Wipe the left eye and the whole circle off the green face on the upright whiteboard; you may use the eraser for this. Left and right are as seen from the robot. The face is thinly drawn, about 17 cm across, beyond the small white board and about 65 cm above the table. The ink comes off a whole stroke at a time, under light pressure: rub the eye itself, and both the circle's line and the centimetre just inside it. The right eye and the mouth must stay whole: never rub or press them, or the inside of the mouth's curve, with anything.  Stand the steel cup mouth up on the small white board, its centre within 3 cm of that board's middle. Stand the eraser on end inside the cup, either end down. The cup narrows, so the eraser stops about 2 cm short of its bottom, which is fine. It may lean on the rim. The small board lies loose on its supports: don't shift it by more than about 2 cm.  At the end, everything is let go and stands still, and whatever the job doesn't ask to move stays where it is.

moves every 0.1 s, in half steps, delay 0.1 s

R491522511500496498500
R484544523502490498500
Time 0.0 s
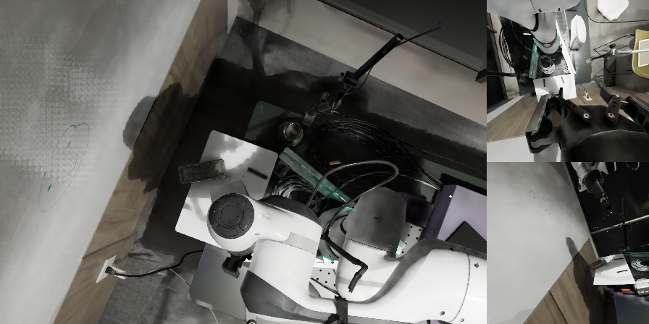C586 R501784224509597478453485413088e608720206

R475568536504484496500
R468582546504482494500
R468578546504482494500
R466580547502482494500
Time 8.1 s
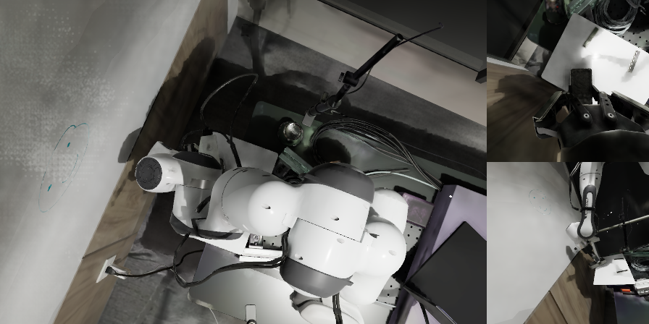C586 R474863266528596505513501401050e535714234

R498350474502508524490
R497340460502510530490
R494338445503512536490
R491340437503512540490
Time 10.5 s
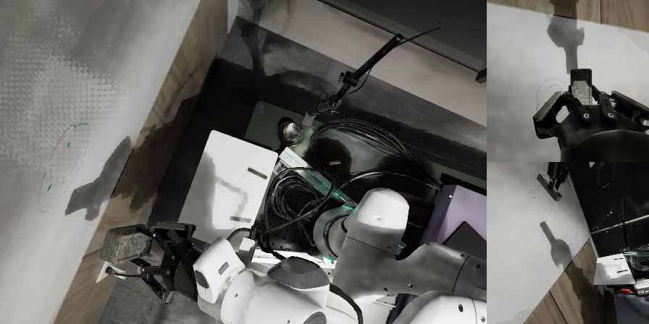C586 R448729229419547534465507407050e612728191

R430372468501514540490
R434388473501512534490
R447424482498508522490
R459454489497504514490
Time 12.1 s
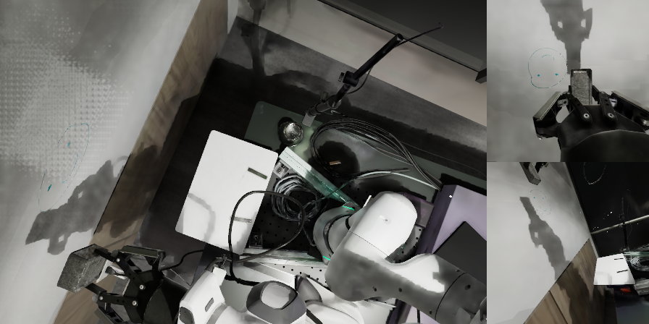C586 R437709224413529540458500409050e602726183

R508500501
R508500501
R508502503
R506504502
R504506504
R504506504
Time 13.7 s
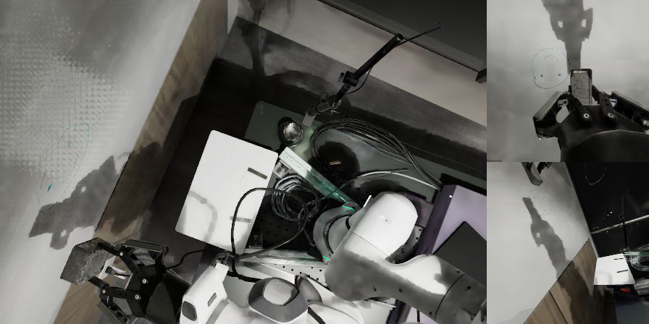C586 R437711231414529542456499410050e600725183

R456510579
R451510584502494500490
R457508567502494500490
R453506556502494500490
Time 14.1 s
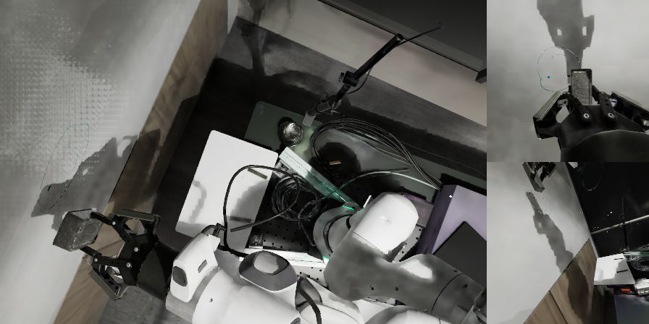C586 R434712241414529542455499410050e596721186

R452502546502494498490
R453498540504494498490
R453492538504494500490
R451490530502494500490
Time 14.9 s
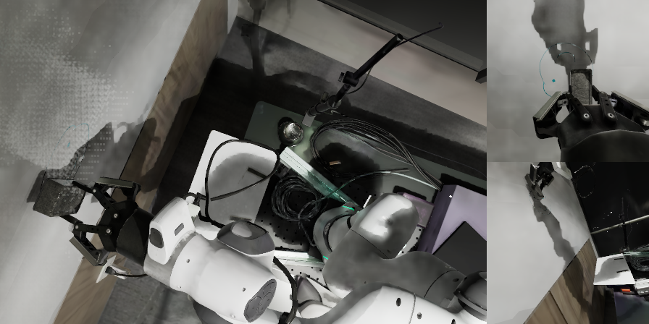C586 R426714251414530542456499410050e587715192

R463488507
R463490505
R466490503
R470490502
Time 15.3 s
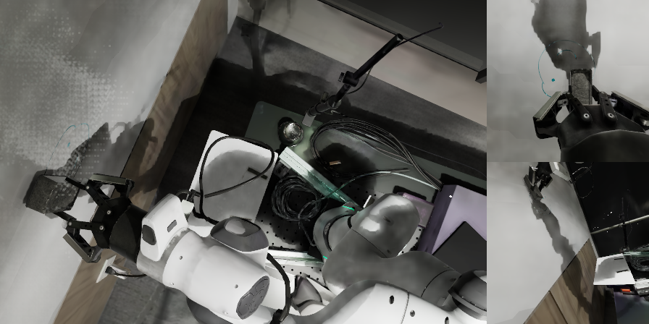C586 R424714252414530542456500410050e585714192

R474490500
R478490500
R478490498
R482494499
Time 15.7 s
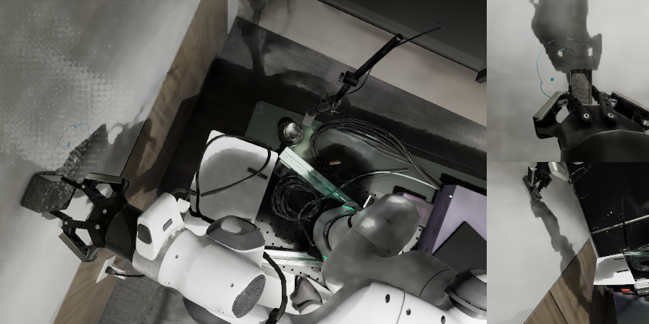C586 R422713252414529541457500410050e583713193

R486496501
R492498501
R494498500
R494496500
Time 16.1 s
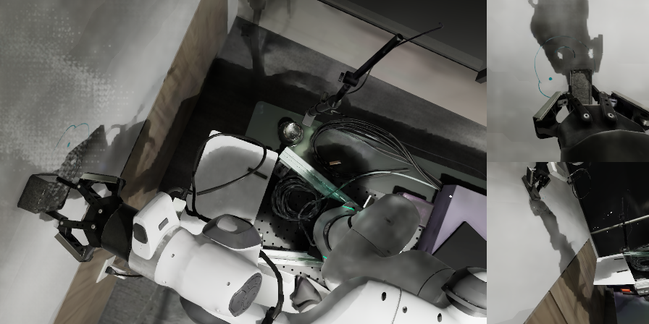C586 R421713252414529541457500410050e583713194

R494496500
R494496500
R494496500
R494496500
R494496500
R494496500
R494496500
R494496500
R490496497500492500490
R486496497500488500490
R485494489500486500490
R483492481500486502490
R482488471498488502490
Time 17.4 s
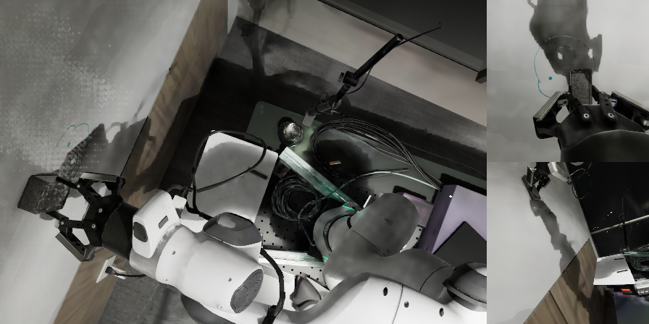C586 R422713252413529539460501409050e583712196

R481486458498490502490
R492488455498496502490
R503492458496500502490
R505528464496506502490
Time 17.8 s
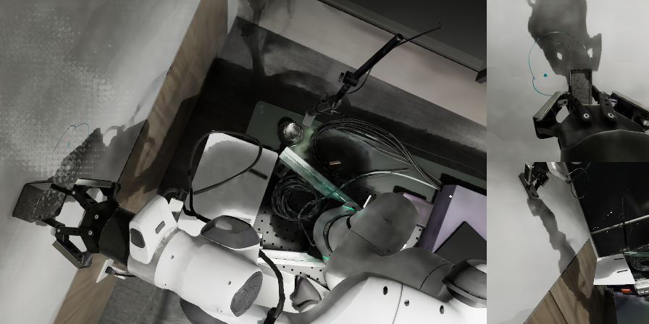C586 R419711247411528536463503407050e583712195

R508562475494512502490
R510590481494516502490
R513610483496514500490
R515620487496510500490
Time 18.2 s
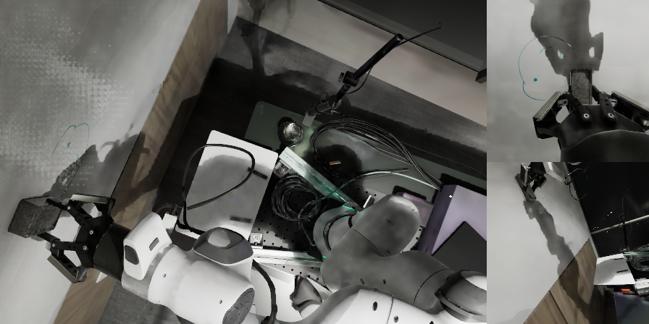C586 R416718242412528538460502408050e580713191

R517622491496508500490
R512588505496508500490
R503558516496508500490
R502532522496510500490
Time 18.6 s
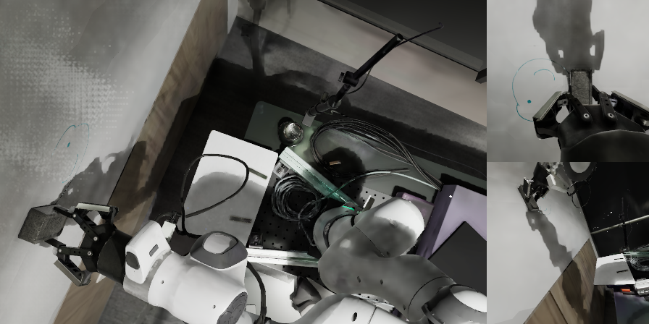C586 R415729240412528538460502408050e577715186

R500530524496508498490
R500526522496502498490
R500524522496494498490
R501516518496492498490
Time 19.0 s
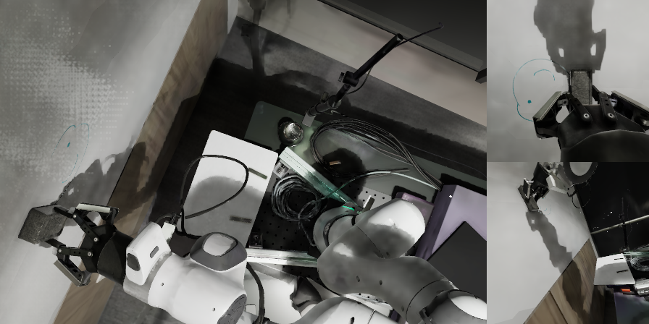C586 R415729240412527539460502408050e577715186

R501510512494492498490
R503500508494494496490
R504490502496496498490
R512488499496502498490
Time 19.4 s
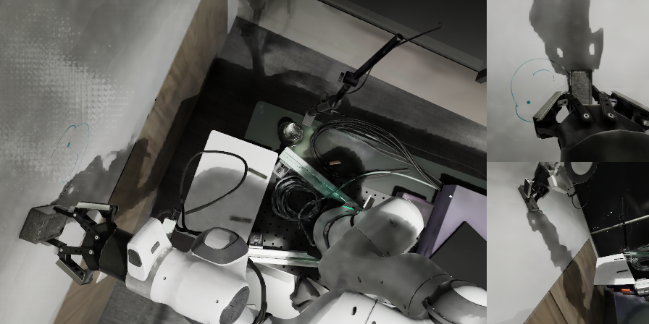C586 R415729240411528535464501407050e578714189

R523486494496508498490
R524518502496510498490
R527548508496514498490
R531584518496516498490
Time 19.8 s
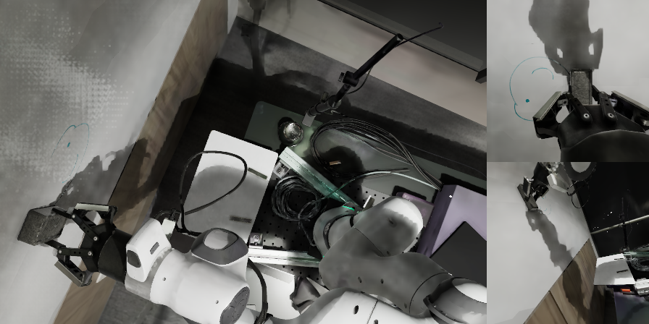C586 R415729239411528536463501407050e577714188

R532582523496516500490
R536592529496514500490
R539596535496512502490
R539604537498510502490
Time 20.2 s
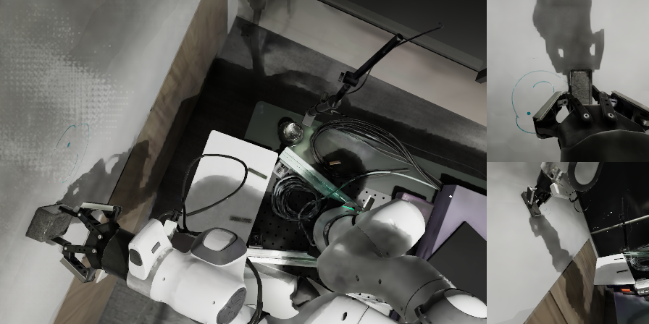C586 R415740241412529538461502408050e574715185

R537588533498510502490
R538588531496510502490
R536590529496510502490
R536598531496508502490
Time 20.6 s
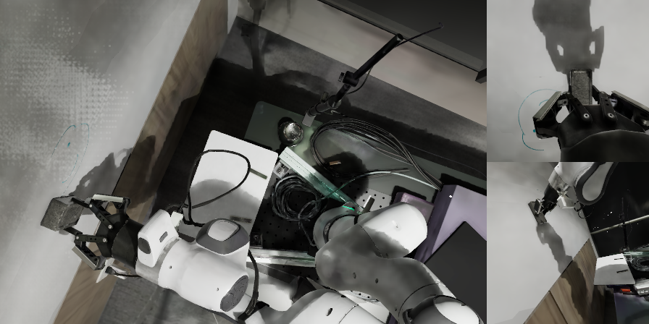C586 R417754244412529538460502408050e568716182

R534582529498508502490
R520556530498508502490
R506530531498508502490
R500514526496508502490
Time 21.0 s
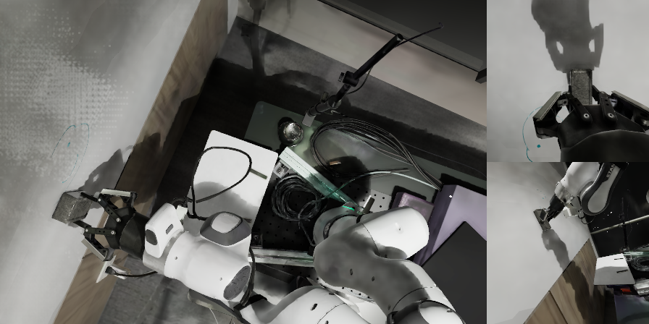C586 R417761246412528538460502408050e564716181

R500512524496508502490
R500514526496502500490
R502514526496496500490
R506516527496496498490
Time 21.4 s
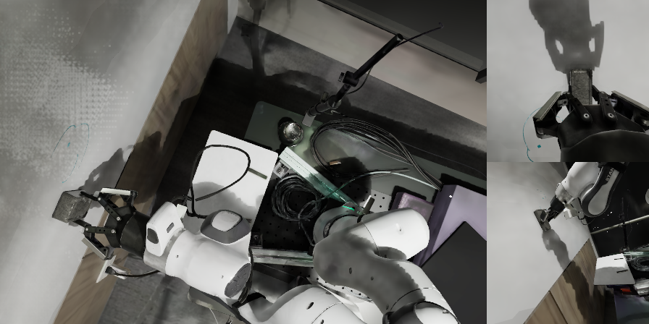C586 R417761246411527537462502408050e563716182

R510518529494496498490
R514522529494498496490
R518524529494500496490
R523530536496502496490
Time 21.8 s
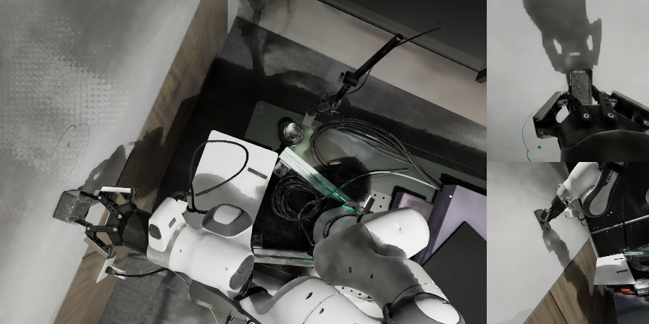C586 R417761246410526534465501406050e563714185

R529536542496504494490
R532538551496506494490
R534538555496508494490
R536534557498508494490
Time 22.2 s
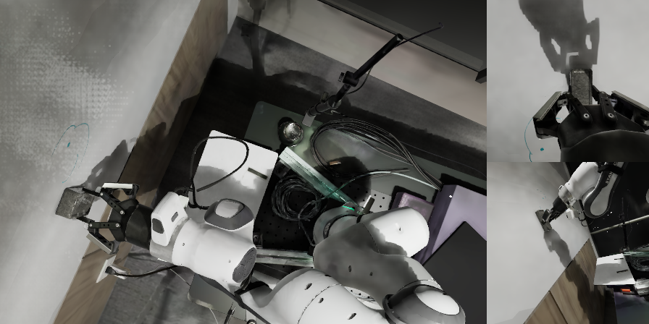C586 R418762249409526533466500406050e562713188

R535528559498506494490
R537524559498506494490e508488529
R537520561498506496490
R538518557498508496490
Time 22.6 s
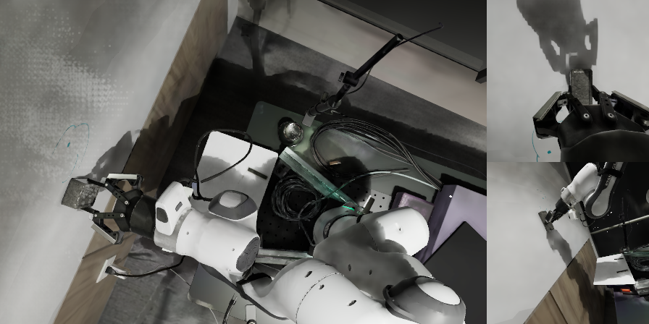C586 R420764254409527533466500406050e562712192

R536516555498506496490
R539516543500510496490
R541514533500514496490
R548510548500516496490
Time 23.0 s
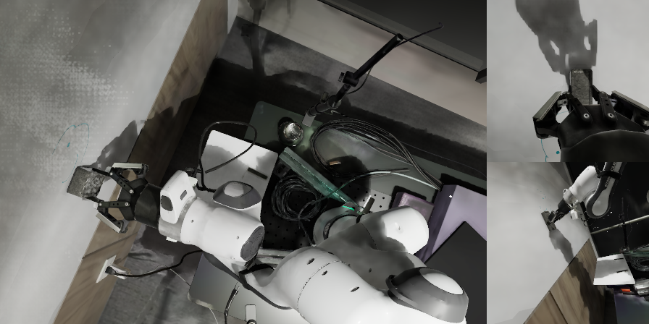C586 R422764258410527534465500406050e562711195

R555504561500516496490e531502494
R561502569500516496490e534500499
R552506550500514496490
R545512536498510494490
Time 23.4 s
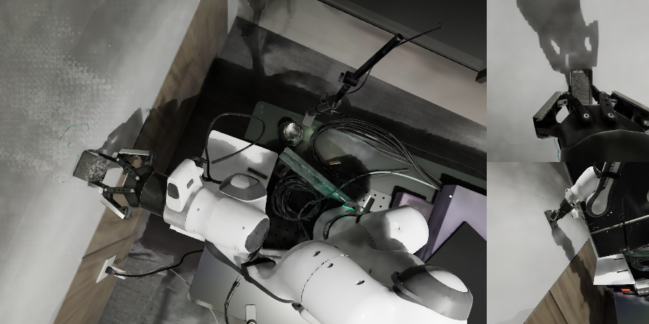C586 R427762268412526539460500408050e563710196

R540516525498506494490
R540516525498504494490
R538516523498504494490
R535518519496504494490
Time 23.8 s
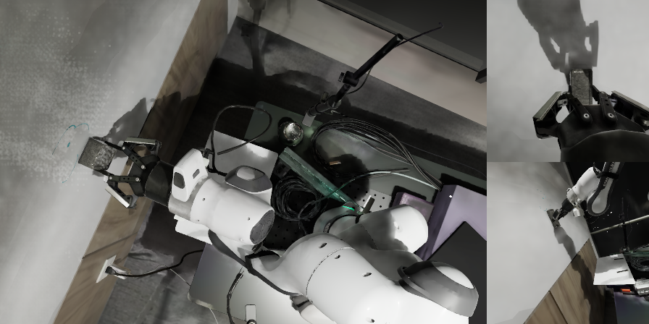C586 R429761272412526540459500409050e564709198

R531516513496502496490
R529516510496502496490
R529514510
R527514508
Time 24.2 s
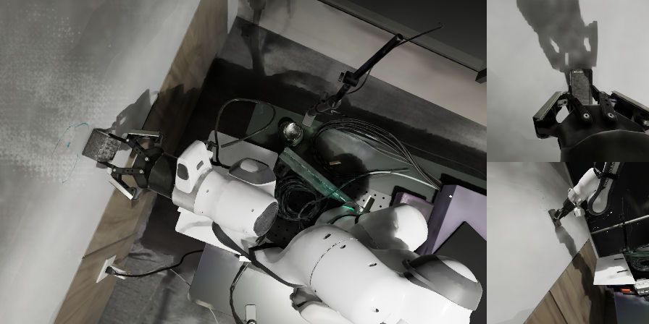C586 R431761275412527540459501409050e565709200

R524514502
R520514496
R519512491
R519512491
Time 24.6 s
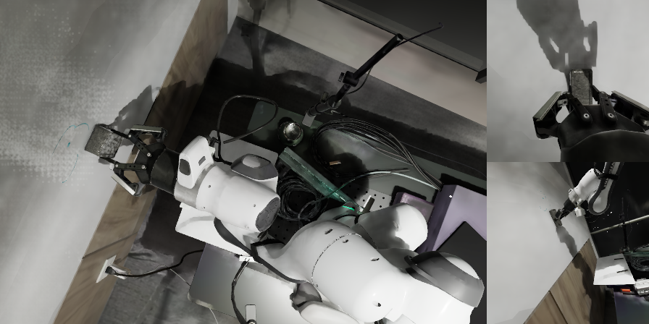C586 R431761276412527540459501409050e565709202

R519512491
R519512493
R516510495
R514504497
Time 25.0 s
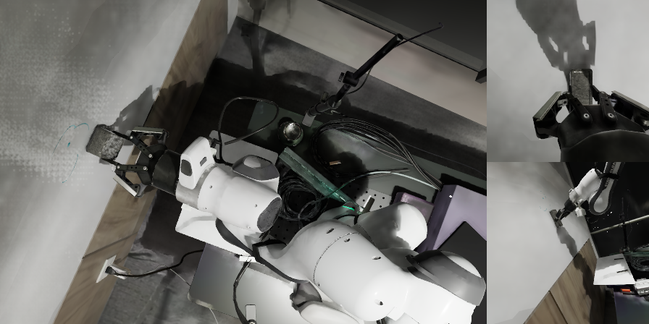C586 R432763275412528539459500409050e566709201

R510500499
R506496498
R504496498
hold
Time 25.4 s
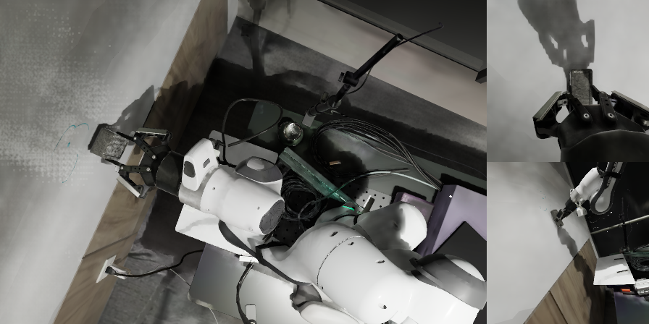C586 R434763275413529540458500409050e568709200

hold
hold
hold
R496502502
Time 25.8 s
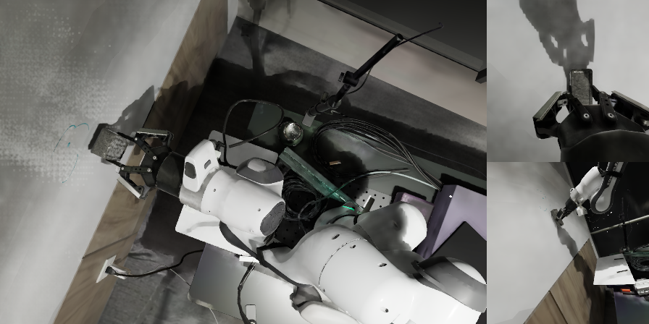C586 R434763275413529540458500409050e568709200

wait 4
R483502507
R469500514500498500490
R467498515
R467494517
R476490518502506500490
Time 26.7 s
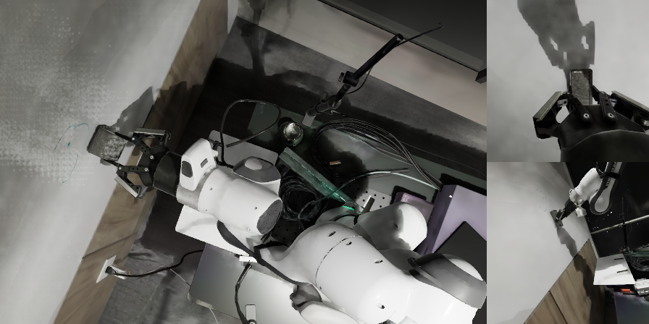C586 R432764275413530539458499409050e566709200

R485488517504512500490
R495484518504514500490
R502478520504512500490
R508470527504508500490e513502493
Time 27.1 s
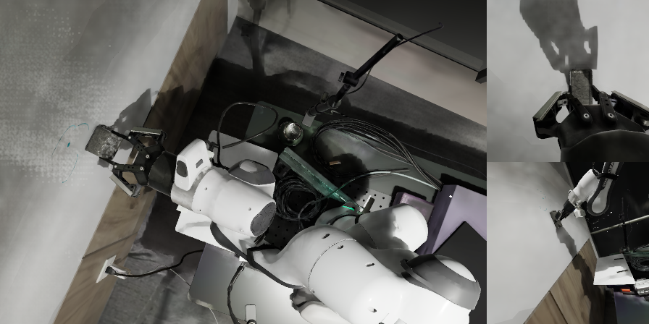C586 R431764276415530543455499411050e565709200

R513464533504506500490
R515462535504504500490
R516462531
R519470516504498500490
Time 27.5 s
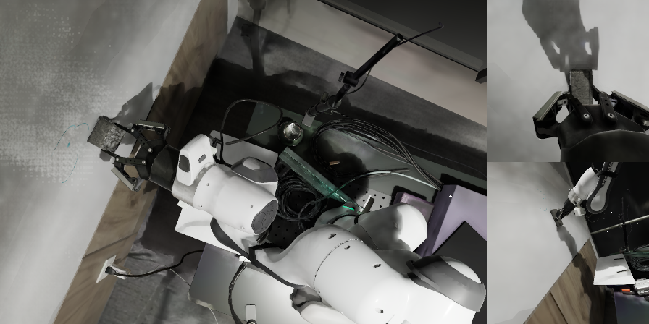C586 R434760281416529545453499412050e568709201

R524476502504494500490
R518450495504490500490
R514424495502488500490
R510398497502490500490e597506544
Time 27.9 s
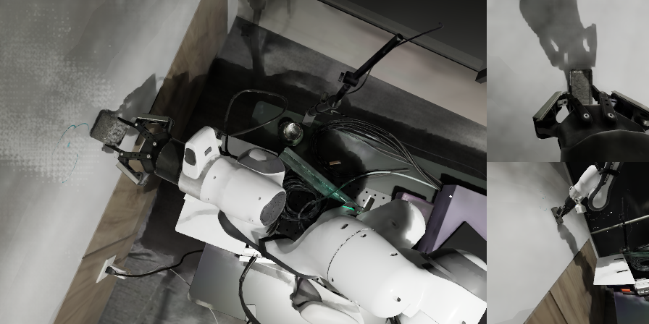C586 R436756281414529541457500410050e574709204

R506380498e597510544
R502376496
R500376494
R488412501
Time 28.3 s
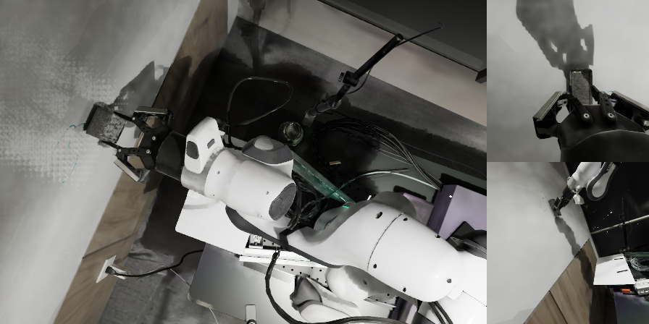C586 R437740282413529540459501409050e585709210

R475446506
R471478508
R471492508
R475494508498506500490
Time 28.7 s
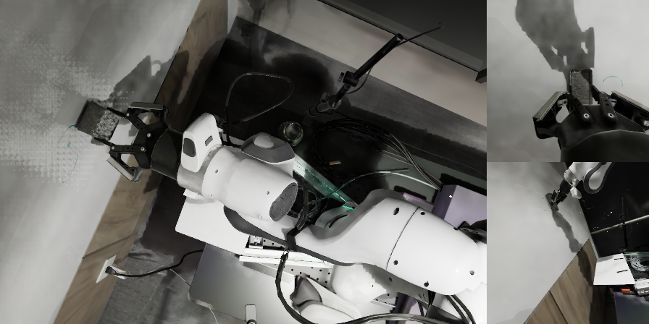C586 R436734283413529540458500409050e588710212

R479488506500512500490
R488480505500514500490
R494474506500512500490
R499464508500508500490
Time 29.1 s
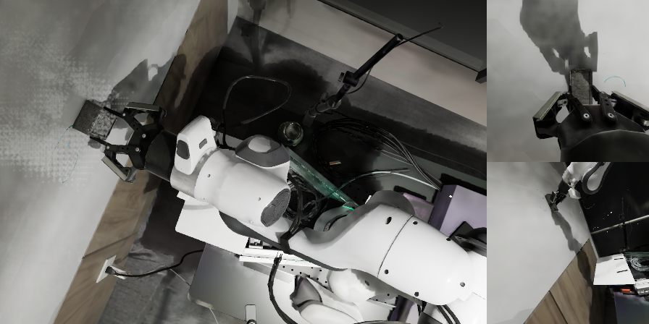C586 R435733283415530544454501411050e586710209

R503456510
R512458503500500502490
R520466496500494502490
R512444479500488502490
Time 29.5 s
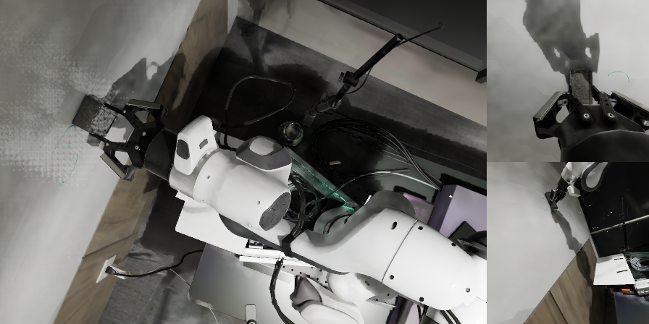C586 R436729284416529545453500412050e589711210

R503416468500486500490
R491390457502488500490
R486374455502492500490
R482370454502494498490
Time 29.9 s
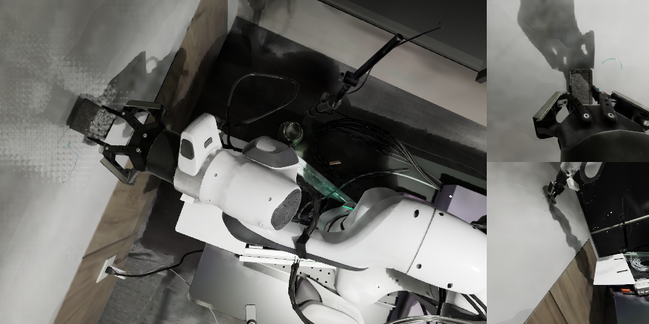C586 R437716280413528541457499410050e595712216

R481372458
R470408476
R461444491
R460476501
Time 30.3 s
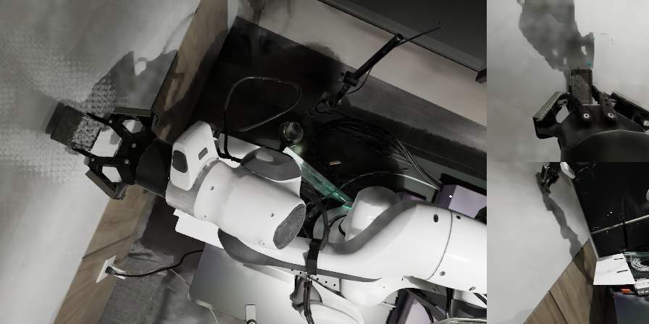C586 R436701276413528541457499410050e596712218

R459494505
R466494499500504498490
R474490496502510500490
R481486490502510500490
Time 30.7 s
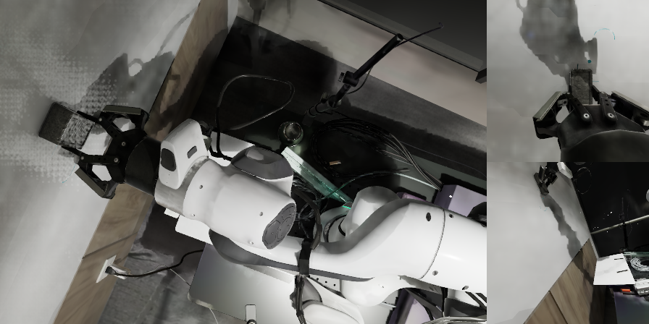C586 R432701276414529542456499410050e593711218

R487486491502510500490
R489486489502506500490
R493486487
R491482481
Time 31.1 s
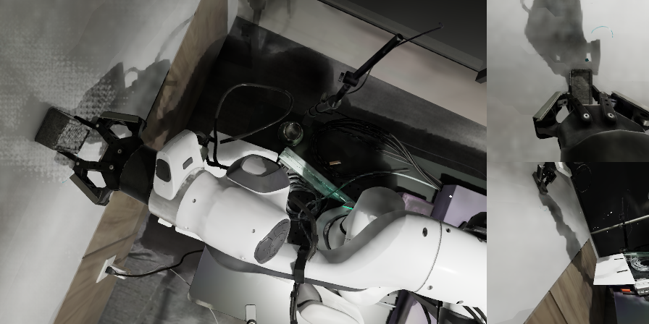C586 R432700274415529545453500412050e592711215

R490480475
R486480471
R484484469
R482488469
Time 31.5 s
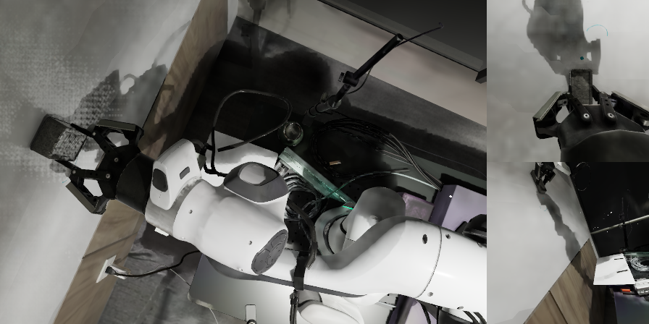C586 R430699270415529545453500412050e591711213

R480490470
R480492470
R478492470
R488492473502498500490
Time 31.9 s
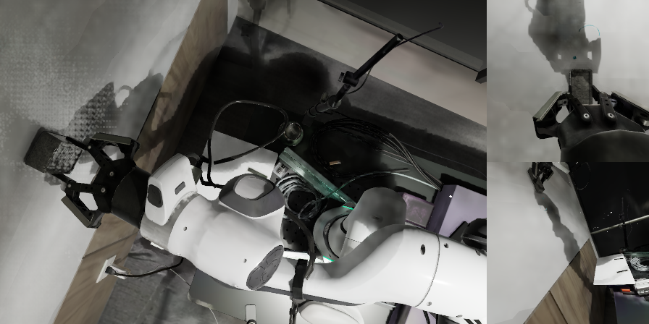C586 R429699266415529545453500412050e591711212

R498494478502494500490
R516496469502494500490
R534500457500492500490e541516485
R542512431500492498490
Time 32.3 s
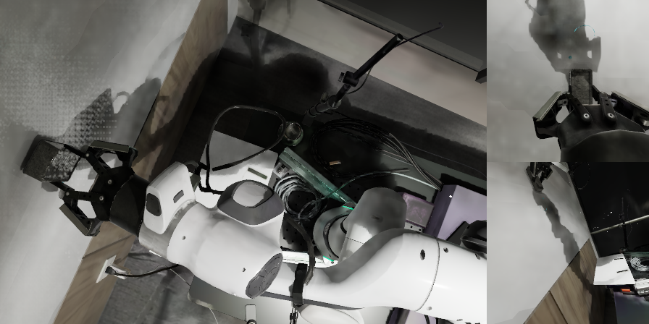C586 R430698262414528544454499411050e593712211

R547524413500492498490
R541528417502492496490
R533534412500494498490
R525538412
